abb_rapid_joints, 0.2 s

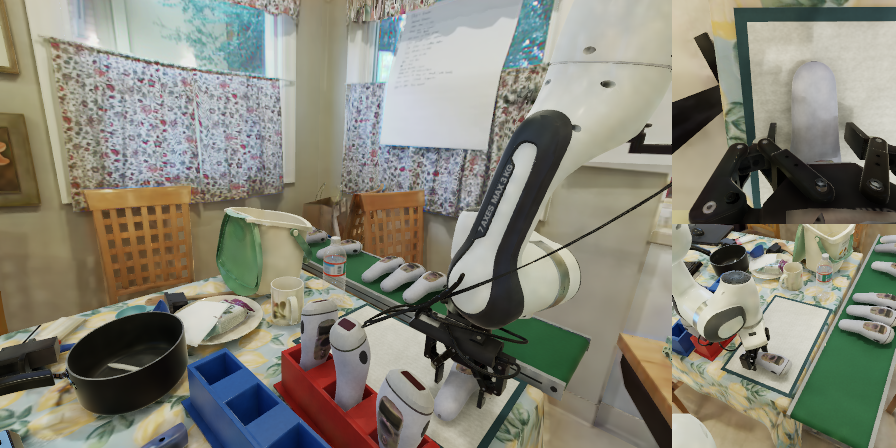R joints 16 37 -11 -138 47 172 73, 437 -30 23, -1 0 -100, 93 -36 -1, 73. Camera 456 521 471, 39 -88 -27, -91 -41 4
MoveAbsJ [15.7,37.4,-11.1,-137.8,47.5,171.6,72.8], vmax, fine, tool0;
g_MoveTo 73.1;

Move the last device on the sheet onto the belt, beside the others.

MoveAbsJ [15.5,37.2,-10.8,-138.0,48.3,172.4,71.4], vmax, fine, tool0;
g_MoveTo 32.0;
